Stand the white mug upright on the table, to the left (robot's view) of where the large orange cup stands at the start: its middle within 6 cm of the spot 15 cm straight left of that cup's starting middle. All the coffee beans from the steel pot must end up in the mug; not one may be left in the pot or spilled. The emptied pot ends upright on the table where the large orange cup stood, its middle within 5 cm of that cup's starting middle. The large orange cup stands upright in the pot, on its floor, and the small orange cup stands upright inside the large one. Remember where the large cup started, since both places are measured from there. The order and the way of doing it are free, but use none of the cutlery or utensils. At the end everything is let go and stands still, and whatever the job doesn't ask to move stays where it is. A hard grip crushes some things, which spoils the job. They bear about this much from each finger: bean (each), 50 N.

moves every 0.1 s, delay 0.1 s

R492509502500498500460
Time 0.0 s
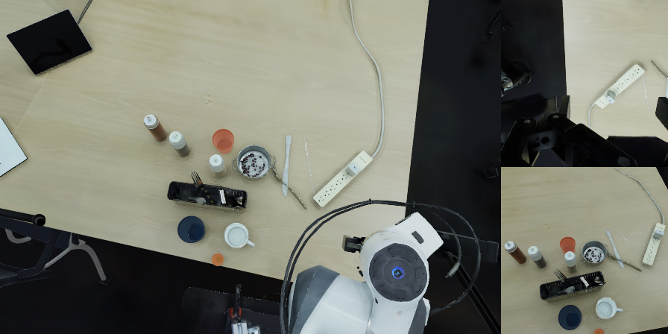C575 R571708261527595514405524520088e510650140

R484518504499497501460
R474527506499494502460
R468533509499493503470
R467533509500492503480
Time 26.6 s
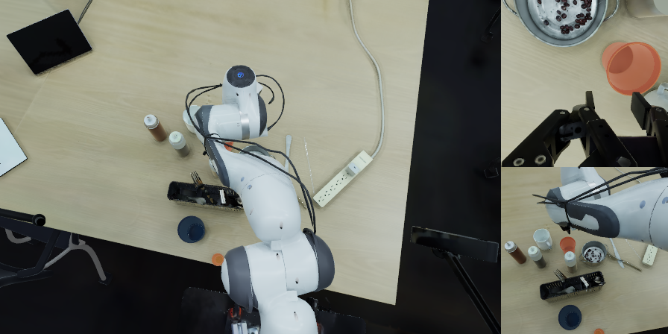C575 R487791361492600500401492485044e514688249

R498497485497498502500
R498497485498498502500
R499497485498499501500
R500497487
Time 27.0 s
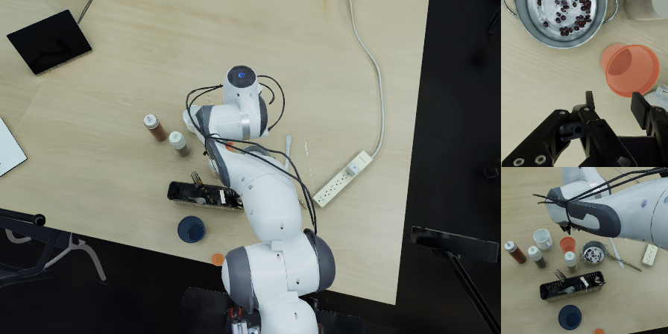C575 R486791360491600499402491484044e514687249

R501498490
R501499494
R502501498
R502502501
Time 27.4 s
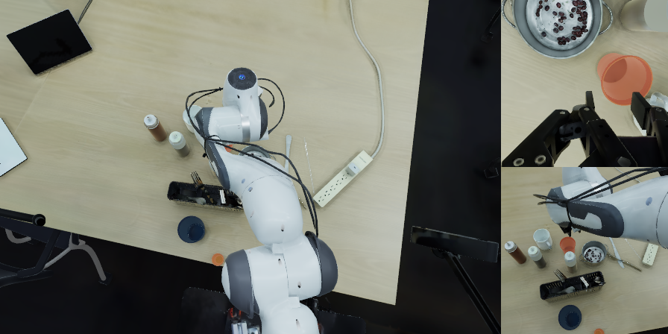C575 R486790356490600497402490484044e515684247

R501502503
R500502504
R499501504
R498501504
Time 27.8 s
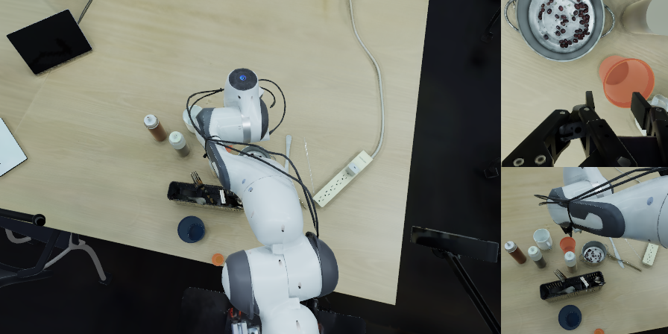C575 R487790356491600497402490484044e515684247

R498501504
R498501503
R498502503
R498502502
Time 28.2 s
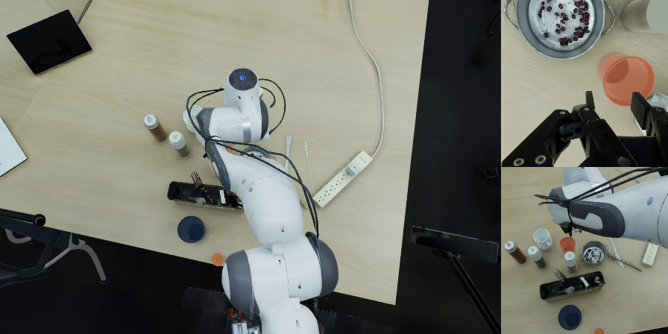C575 R487790356491600498402490484044e515684247

R499502502
R500502502
R500502502
R500502502
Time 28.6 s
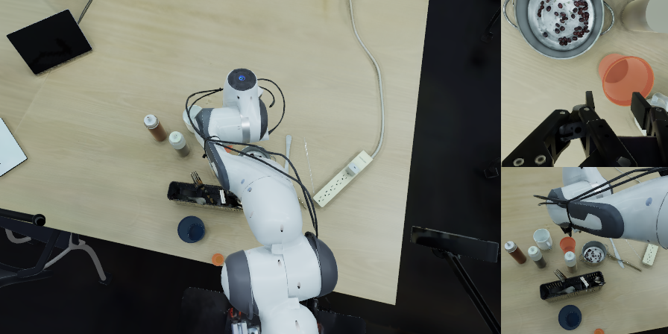C575 R486790356491600498402491484044e514684247

R500501502
R499501502
R499500502
R499499502
R500499502
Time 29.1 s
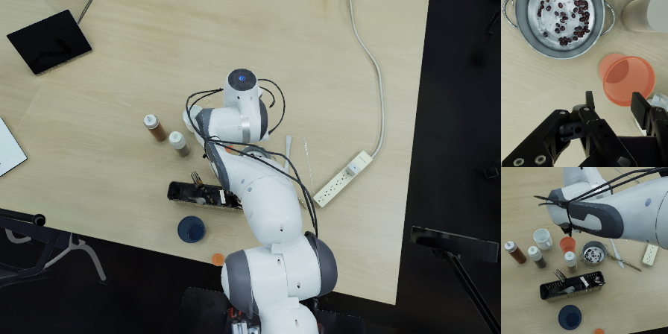C575 R486791357491600498402491484044e514684247

hold
R499510500
R498521500
R496531501
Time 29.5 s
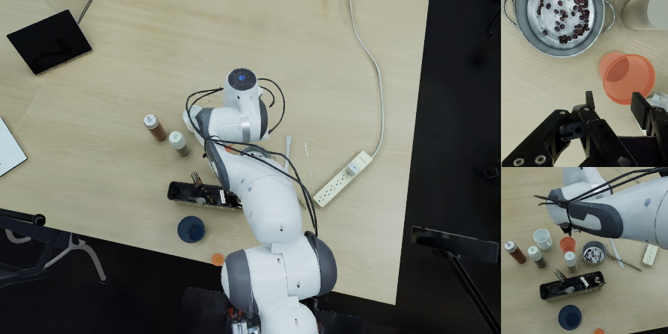C575 R486791357491600498402491484044e514685248

R496534503
R496527504
R498522503
R499517503
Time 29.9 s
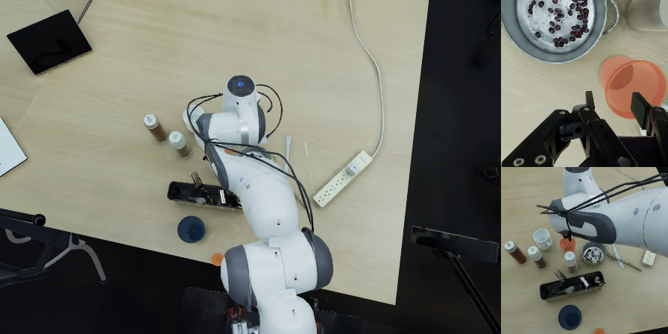C575 R485801357490599497402490484044e514690250

R500514502
R500510501
R500509501
R500508500
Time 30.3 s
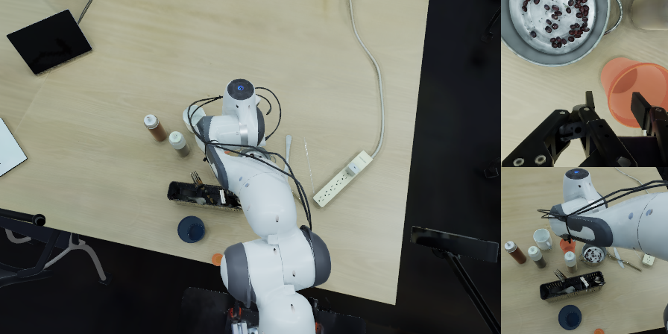C575 R484805357490599497402490484044e513693251

R500509500
R501509500
R501510500
R501507500
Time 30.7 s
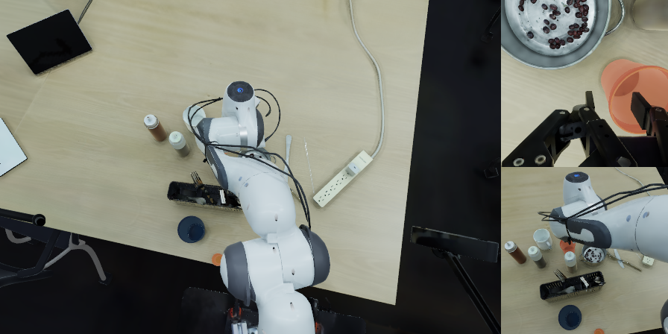C575 R484808357490599497402490484044e513694251

R501504500
hold
hold
R501499501
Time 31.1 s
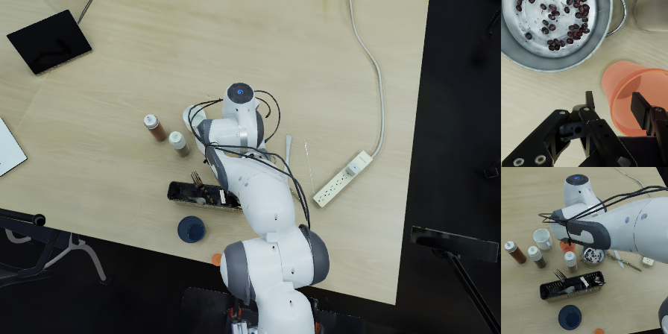C575 R484810357490599498402490484044e513695252

hold
hold
hold
hold
R502499499
R502499499
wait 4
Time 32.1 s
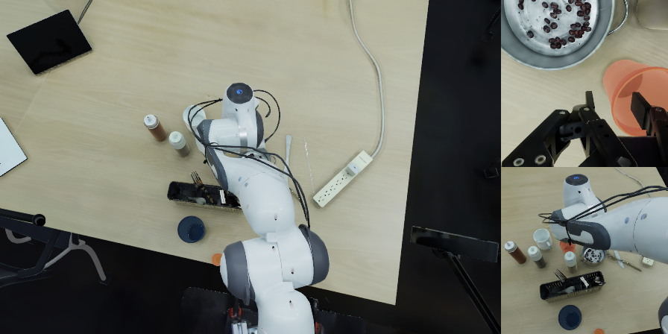C575 R484810357491600498402491484044e513695252

R500499499499500500460
R500499499499500501460
R500499499499500501460
R500499499499500501471
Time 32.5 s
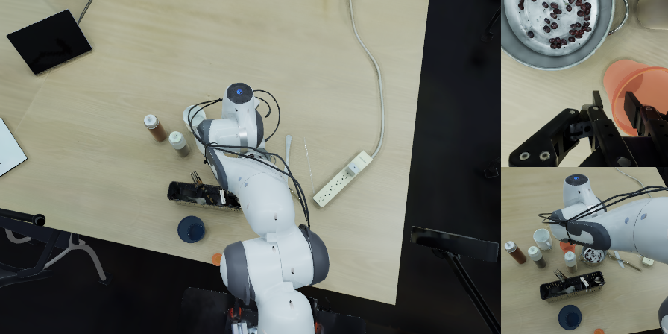C575 R484810357491600498402491484025e513695252

R500499499499500501481
R500499499499500501491
R500485499499499501495
R500472499499498501495
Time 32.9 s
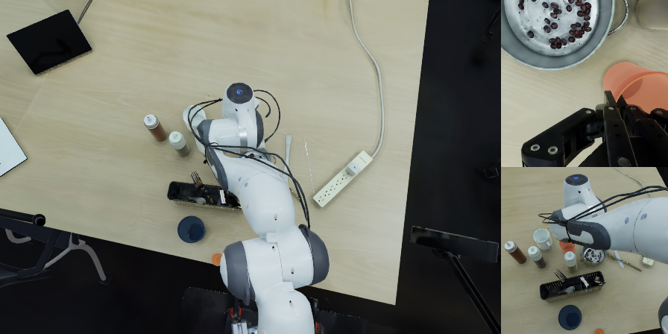C575 R484809357491600498402491484005e513694251

R506452497499493501495
R512436495499488501495
R525434485499481501495
R536439477499476501495
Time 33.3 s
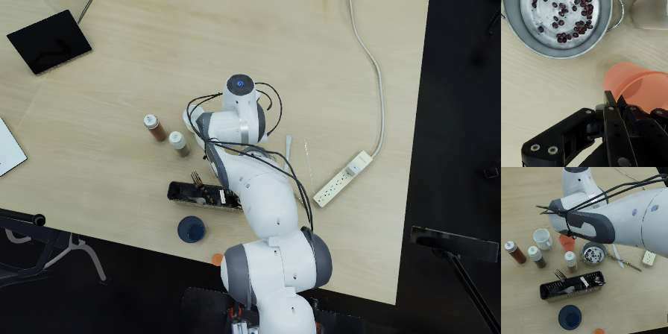C575 R486798358491600497403491478005e514689249

R541459466499475500495
R541476458499475500495
R535489456499478500495
R530497452499479500495
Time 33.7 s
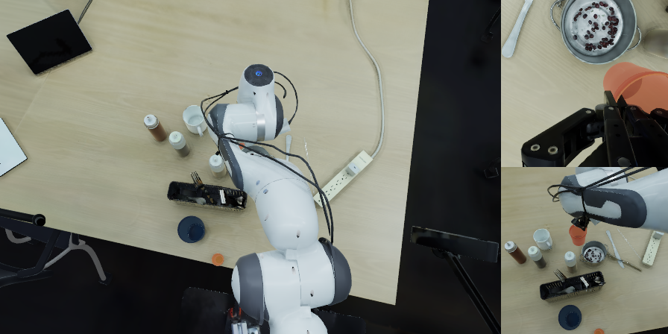C575 R498784353492600495410490458005e520679244

R528500452500479500495
R528501451501479500495
R520500462502484500495
R519501461502485500495
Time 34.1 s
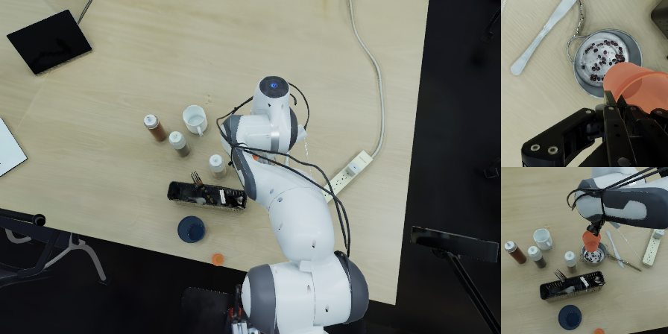C575 R508785342493599492419489443005e525671238

R519502459502484500495
R521505454502483500495
R517503463502487500495
R517505461503487500495
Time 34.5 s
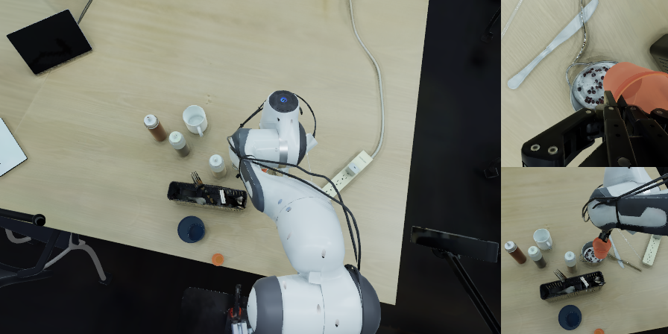C575 R514786332494599490427489433005e527666233

R517506459503485500495
R519508454503483500495
R515506462502487500495
R515507461502487500495
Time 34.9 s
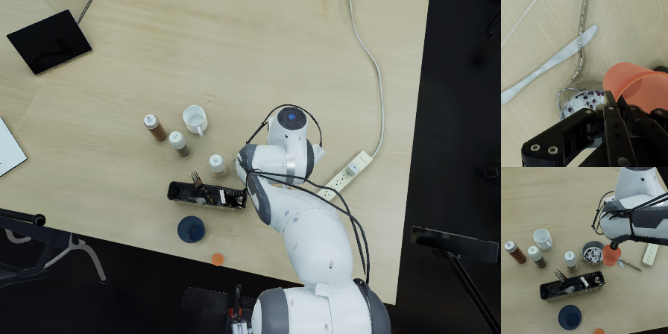C575 R519789322494599490436488424005e529661228

R514509460503486500495
R515512456503484500495
R512509464503488500495
R511511463503487500495
